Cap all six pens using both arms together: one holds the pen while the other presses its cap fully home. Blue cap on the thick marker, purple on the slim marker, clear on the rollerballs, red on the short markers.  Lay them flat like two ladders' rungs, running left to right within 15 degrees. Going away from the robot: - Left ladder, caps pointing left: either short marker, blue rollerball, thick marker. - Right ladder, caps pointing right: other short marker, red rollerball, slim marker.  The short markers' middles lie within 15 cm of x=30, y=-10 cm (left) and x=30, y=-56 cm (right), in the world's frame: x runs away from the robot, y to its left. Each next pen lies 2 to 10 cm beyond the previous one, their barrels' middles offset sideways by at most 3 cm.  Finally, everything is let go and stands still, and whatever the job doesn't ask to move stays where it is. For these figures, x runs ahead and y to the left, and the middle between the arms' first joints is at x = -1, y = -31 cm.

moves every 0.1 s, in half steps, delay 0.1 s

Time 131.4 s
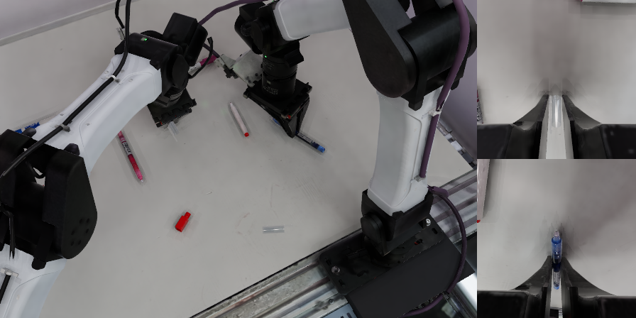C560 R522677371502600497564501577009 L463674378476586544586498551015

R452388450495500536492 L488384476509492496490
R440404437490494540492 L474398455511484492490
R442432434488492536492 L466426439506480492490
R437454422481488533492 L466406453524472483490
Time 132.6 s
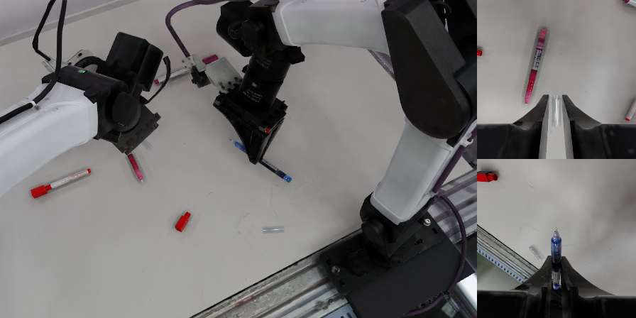C560 R500661345467590471548542577009 L452661355476582552567474570015

R437486426467484521492 L460448468542466477490
R432488426463484519492 L459450470545464474490
R438488438468488517492 L463460467539468477490
R429484438464488517492 L461462462540466476490
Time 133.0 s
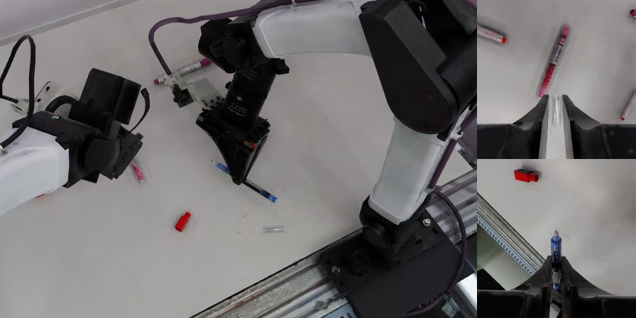C560 R494663335466582454540557571009 L447662346476578558554461574015

R420476442463490519492 L464460465543464473490
R422474450467490519492 L466466466537468477490
R420474449468492517492 L470470462537470477490
R427472455469494516492 L479468471538474475490
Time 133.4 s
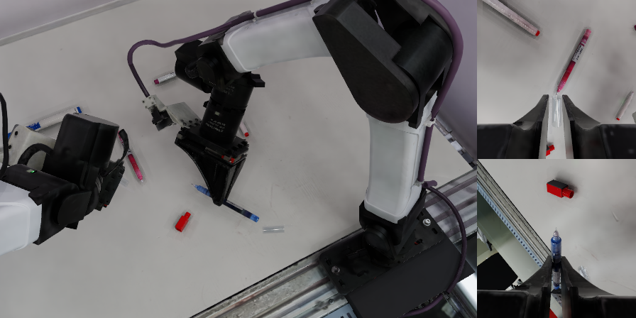C560 R486664327466573440536568563009 L443662339475573564540447575015

R426472459472494515492 L481478463534476477490
R437474465476494512492 L484474469531480480490
R445472471483494511492 L500468487526488484490
R450470479489496512492 L513468496522494489490
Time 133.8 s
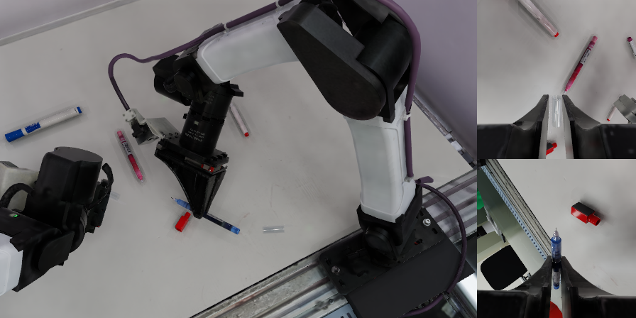C560 R479665323467566432534575556009 L440663332475568569529437573015

R452470484492496511492 L520474497515500492490
R456472484494494511492 L519478494512500495490
R458476485495494509492 L514482491510500498490
R463478485495494509492 L513484489508502497490
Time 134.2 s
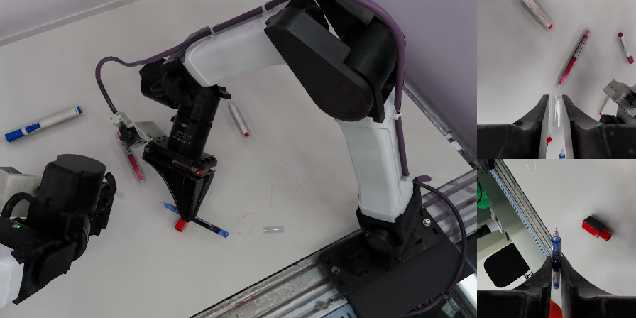C560 R474664321467564431532576556009 L443663332478567571528434570015

R465476484495494509492 L511486488508502497490
R466476487495496509492 L508486489507500499490
R470476489495496509492 L506482492508500497490
R475476491495496509492 L503480495508498497490
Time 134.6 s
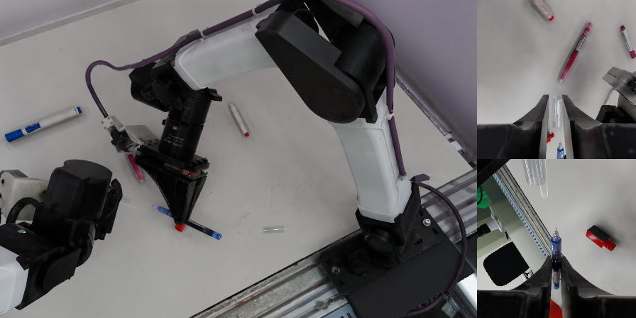C560 R472664320469564430532576556009 L446664331480566572530434569015

R480476492495496509492 L497480496508498497490
R480476492494498511492 L496480495507496499490
R482474491494498511492 L496480495507498499490
R482474491497498510492 L496480495507498499490
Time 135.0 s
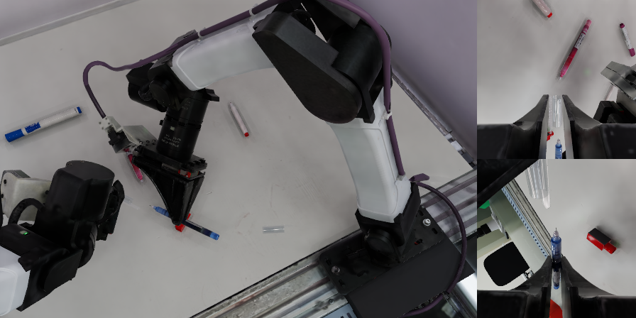C560 R471664320468564430532577555009 L446663331480566572530434569015

R484476492497496510492 L496482495507498499490
R487482495498498508492 L498488499
R495486497
R501494498
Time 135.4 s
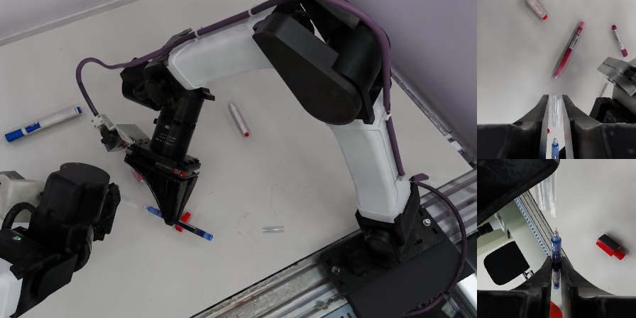C560 R469662319467561428528579555009 L445661331480564574529431567015

R504496500
R504498500
R504498500 L500504500
R504498500 L500504500
R504498502 L500504500
R504498502 L498504499
R504498502 L498504499
R504498502 L499504497
L501504498
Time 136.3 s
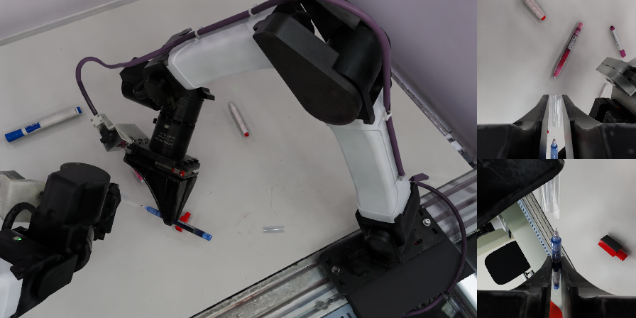C560 R469661319466561428528579554009 L445660331479563575529431566015

L500504500
R503502499
R503504499
R503504499
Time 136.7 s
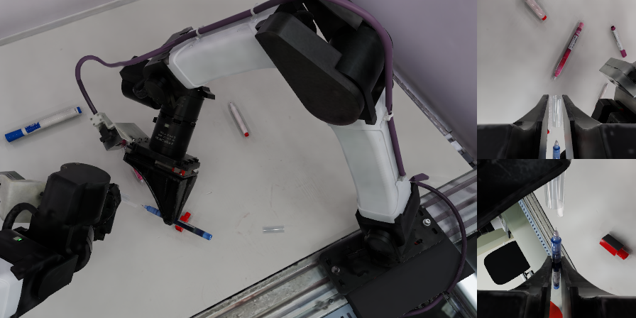C560 R469661319466561428527579555009 L445661331479564574529431567015

R503504499
hold
hold
hold
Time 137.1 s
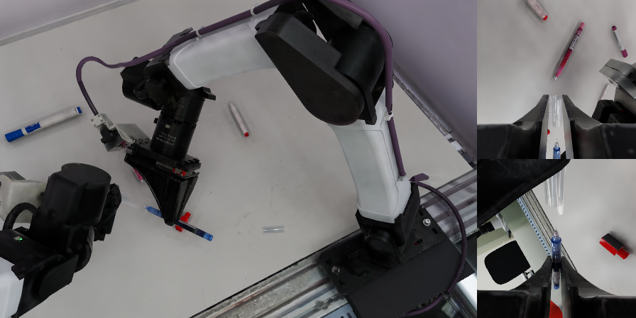C560 R469661319467561428528579554009 L445661331479564574529432567015

hold
L505498498
L513498496500504500490
L516498495
L522498493500506500490
L522498493500506500490
L522498493500506500490
L522498493500506500490
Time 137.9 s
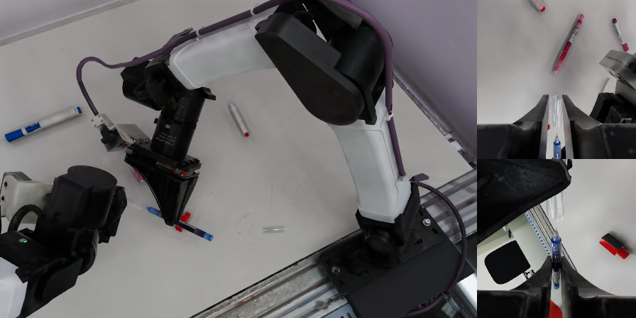C560 R469661319467561428528579554009 L448661330482564575531432566015

L516498495
L512498495
L505498498
L505498498
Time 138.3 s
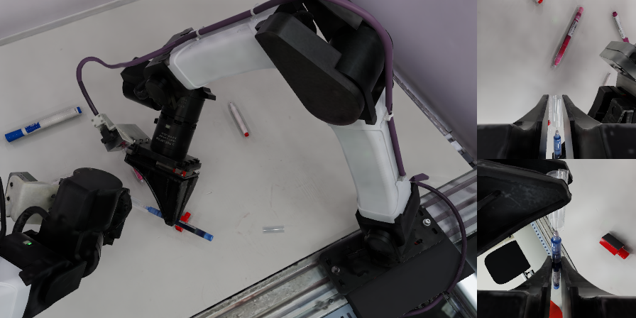C560 R469661319467561428528579554009 L450661329483564575533432565015

L505498498
L505498498
L504498497
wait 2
L516500490500496500490
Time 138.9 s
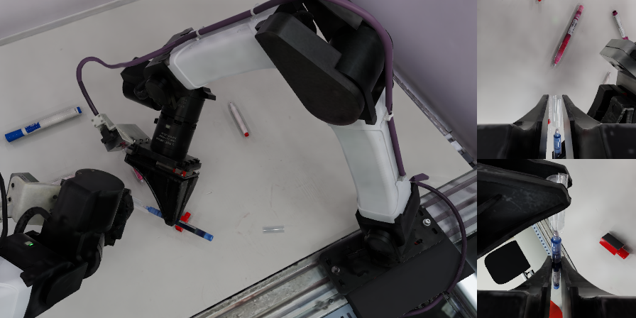C560 R469661319467561428528579554009 L450661329483564575532431565015

L532500483500492500490
R485502508503500508492 L549502476496500495490
R468502517508500515492 L552504478493506492490
R446498530513500527492 L559506474489516487490
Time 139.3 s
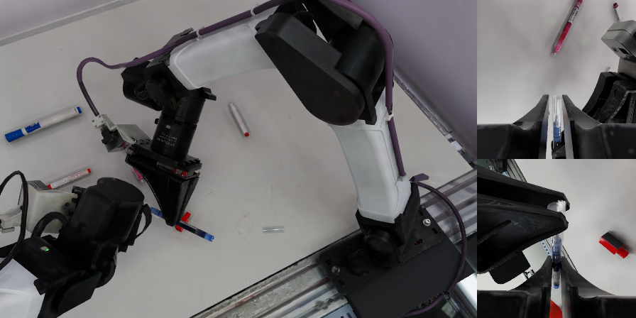C560 R470661319467561428528579555009 L455661326482563575531431566015

R421496542518500539492 L578510468485526481490
R407492553525502547492 L593512461481534476490
R391488567529504556492 L610514454477542470490
R391488567527504557492 L607512455479542471490
